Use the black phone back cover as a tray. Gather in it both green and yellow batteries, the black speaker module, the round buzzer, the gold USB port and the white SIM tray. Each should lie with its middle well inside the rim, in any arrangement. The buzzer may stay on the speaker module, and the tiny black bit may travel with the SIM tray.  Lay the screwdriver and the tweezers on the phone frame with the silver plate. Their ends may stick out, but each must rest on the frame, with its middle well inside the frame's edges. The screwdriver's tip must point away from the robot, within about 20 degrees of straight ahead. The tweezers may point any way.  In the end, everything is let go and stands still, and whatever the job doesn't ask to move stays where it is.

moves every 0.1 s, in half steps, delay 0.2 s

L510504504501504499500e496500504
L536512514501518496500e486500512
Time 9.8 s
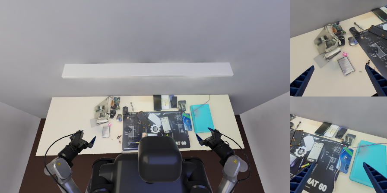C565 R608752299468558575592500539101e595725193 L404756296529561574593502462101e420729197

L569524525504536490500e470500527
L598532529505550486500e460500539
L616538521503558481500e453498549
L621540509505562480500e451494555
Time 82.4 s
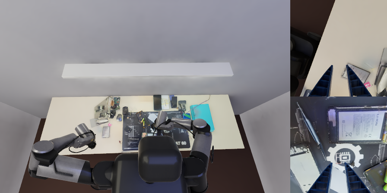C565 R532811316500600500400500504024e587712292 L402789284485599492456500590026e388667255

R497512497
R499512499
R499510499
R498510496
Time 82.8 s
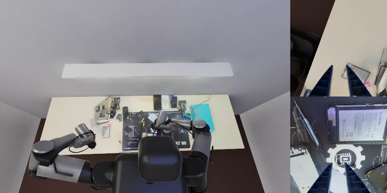C565 R533813316500600500400500504024e587713292 L402789284485599492456500590026e388667255

R498510496
R497508497
R497508497
R497510497
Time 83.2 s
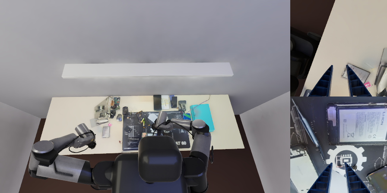C565 R533815316500600500400500504024e586714291 L402789284485599492456500590026e388667255

R498510496
R497510497
R497506497
R497506497
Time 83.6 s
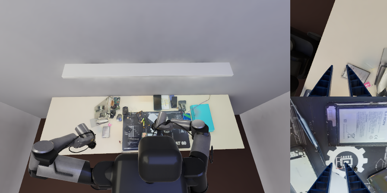C565 R533816316500600500400500504024e586714291 L402789284485599492456500590026e388667255

R499508499
R499508499
R497506497
R497504497
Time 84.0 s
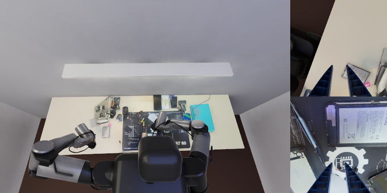C565 R533817316500600500400500504024e586715291 L402789284485599492456500590026e388667255

R497502497
R497502497
R497502497
R497502497
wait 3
R497502497
R497502497
hold
hold
R497502497499498501483
R497502497499498501483
R503502497500500500492
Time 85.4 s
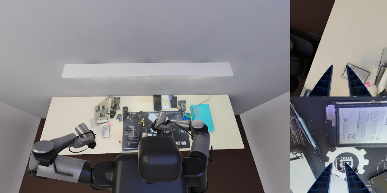C565 R532817316499600500400499503016e585715291 L402789284485599492456500590026e388667255

R503498500500502500495
R503496500500502500495
R503498500500500500495
R503490503
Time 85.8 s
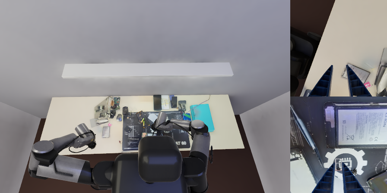C565 R532817315499600500400499503013e586715291 L402789284485599492456500590026e388667255

R503482503
R500474506
R499468504
R499466504
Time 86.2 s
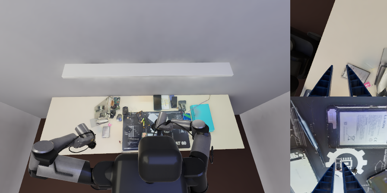C565 R532815315499600499400499503013e587713291 L402789284485599492456500590026e388667255

R500474506
R500486506
R500494506
R500496506
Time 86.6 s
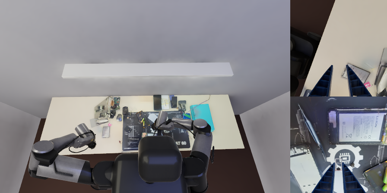C565 R532810315499600500400499503013e588711292 L402789284485599492456500590026e388667255

R500498506
R500498503
R500496503
R500496503
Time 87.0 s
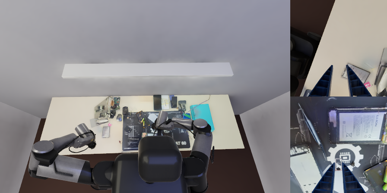C565 R532810315499600500400499503013e588711292 L402789284485599492456500590026e388667255

hold
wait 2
R493502505500502500490e492502503
R477504520501508499490e472506510
R454506534501514499504e446510516
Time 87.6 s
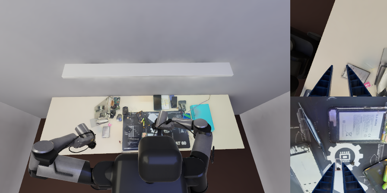C565 R532810317500600500400500505013e585712293 L402789284485599492456500590026e388667255

R433506542500518500500e427512518
R423504544501520501490e417510517
R420502538501520501490e414506515
R425500530499518501504e420504509
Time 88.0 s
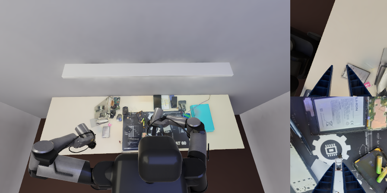C565 R521811324500600500401500517013e575713295 L402789284485599492456500590026e388667255

R439498520499514501500e432502504
R462498512500510500490e459500501
R483498504e483500501
R494500500500500500504
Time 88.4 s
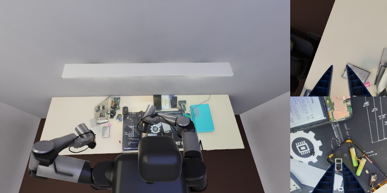C565 R509811328499600500404500527013e562714297 L402789284485599492456500590026e388667255

hold
R499500499500500500490
hold
R497500497500500500504
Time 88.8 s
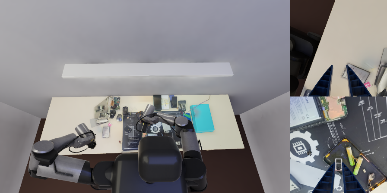C565 R509811329500600500404500528013e561714297 L402789284485599492456500590026e388667255

hold
R499500499500500500490
hold
R500500500500500500504
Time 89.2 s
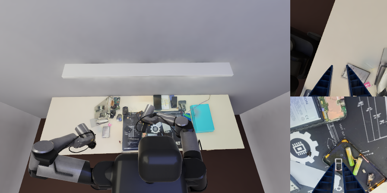C565 R509811328500600500404500528013e561714297 L402789284485599492456500590026e388667255

R500508500
R500514500500500500490
R501520499
R503524497500500500504
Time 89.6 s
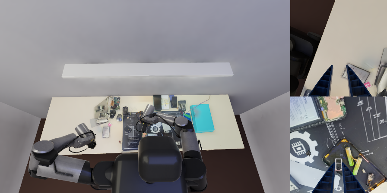C565 R508812329499600500404499528013e560714296 L402789284485599492456500590026e388667255

R503520497
R501516496500500500490
R501512499
R501508499499500499514
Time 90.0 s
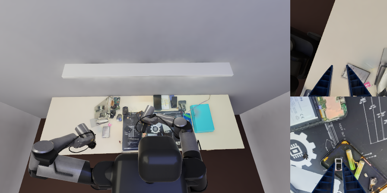C565 R508815329499600501404499528013e559716295 L402789284485599492456500590026e388667255

R501504499499500499508
R500502497
hold
hold
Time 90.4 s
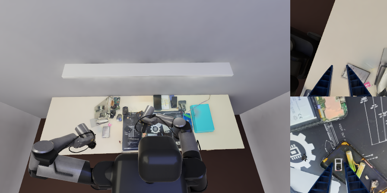C565 R508816329500600500404500528021e558716295 L402789284485599492456500590026e388667255

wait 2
R501490499
R501480499
R502472504
R500468506
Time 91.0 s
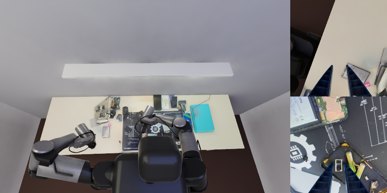C565 R509814328500600500404500527021e559715296 L402789284485599492456500590026e388667255

R500468506
R500480506
R500492506e505488507
Re503490505
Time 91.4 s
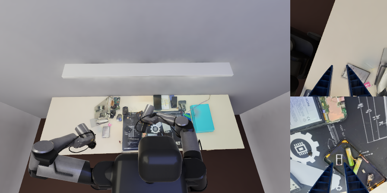C565 R509809328500600500404500527021e561713297 L402789284485599492456500590026e388667255

R503498505
R503498503
hold
hold
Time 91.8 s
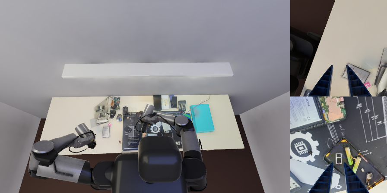C565 R509809328500600500404500528021e561712298 L402789284485599492456500590026e388667255

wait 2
R497500500501496501500e503500500
R488500495503486503500e500500500
R478502488503470503500e497502500
R469504483504456504500e493502499
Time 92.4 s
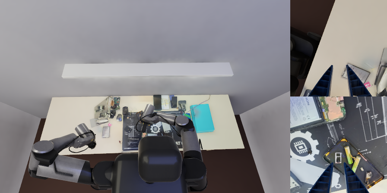C565 R508809328499600501403499524021e561712298 L402789284485599492456500590026e388667255

R458504475506448505500e490502499
R450504466506438505500e489502498
R443502459507430507500e486502498
R441502452509426508500e489502498
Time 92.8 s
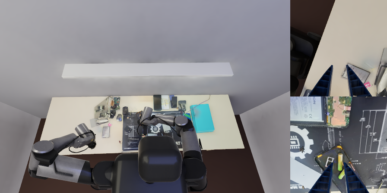C565 R499810323494600504402495479021e560712297 L402789284485599492456500590026e388667255

R440502447509422508500e489504498
R443500441509420508500e486504498
R444500436509422508500e486502498
R448498435510424507500e486502498
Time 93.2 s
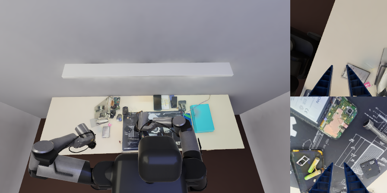C565 R489810313486599505425493434021e558713297 L402789284485599492456500590026e388667255

R454498435510430509500e489502498
R460498437509436508500e491502498
R469498442507444507500e491502498
R470496449506454508500e491502498
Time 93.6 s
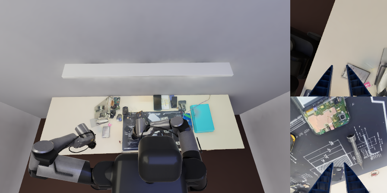C565 R480810301479598503469496405021e556713297 L402789284485599492456500590026e388667255

R481498464506466505500e494502497
R489498477503480503500e496500499
R494498489501492501500e497500500
R497500495
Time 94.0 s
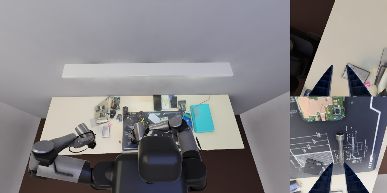C565 R476809294474597501493499400021e555713297 L402789284485599492456500590026e388667255

R498500496
R498500496
R498500496
R498500496
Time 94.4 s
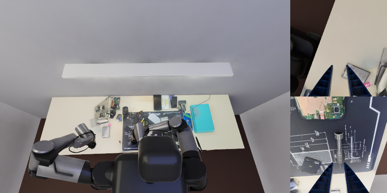C565 R476809293474597501494500400021e554713297 L402789284485599492456500590026e388667255

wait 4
R500506500
R500512500
R499514499
R499512499
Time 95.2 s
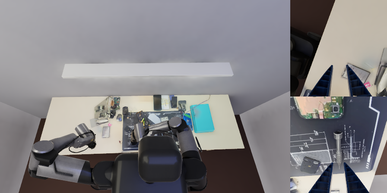C565 R476810293474597501494500400021e554714296 L402789284485599492456500590026e388667255

R499512499500498500500
R500512500
R499510499
R500506500
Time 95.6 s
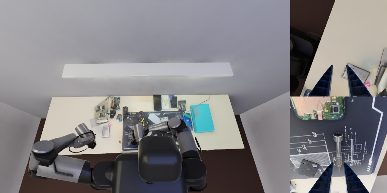C565 R475812293474597501495500400021e553715296 L402789284485599492456500590026e388667255

R500506500
R500508500
R499508499
R499508499
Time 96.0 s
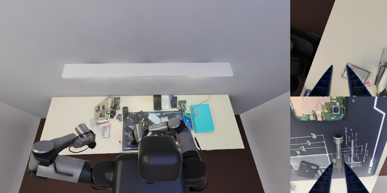C565 R475813293474597501495500400021e553715295 L402789284485599492456500590026e388667255

R500508500
R501508499
R500508500e504514493
R500506500e504514493
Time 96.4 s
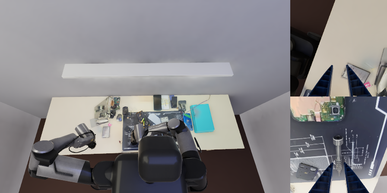C565 R475815293474597501495500400021e553717294 L402789284485599492456500590026e388667255

R499504499
R497504500
R497506500
hold
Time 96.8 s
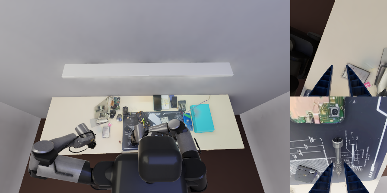C565 R475816293475597501495500400021e553718294 L402789284485599492456500590026e388667255

hold
hold
hold
R500500500499500501479
R500500500500500500479
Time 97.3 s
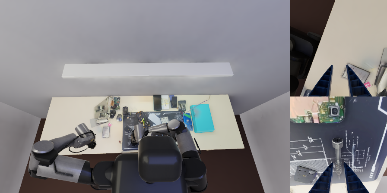C565 R475816293474597501495500400016e553718293 L402789284485599492456500590026e388667255

R503500503500500500489
R501500501500500500489
R501500501500500500489
R501492501
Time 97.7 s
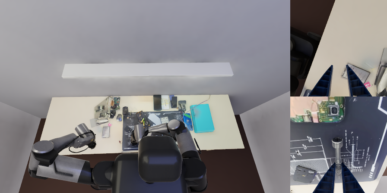C565 R475817293474597501495500400011e553718293 L402789284485599492456500590026e388667255

R501484501
R497474503
R497468503
R497468503
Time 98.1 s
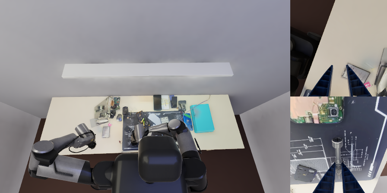C565 R476814292474597501495499400011e554717294 L402789284485599492456500590026e388667255

R497468503
R497468503
R497478503
R497490503
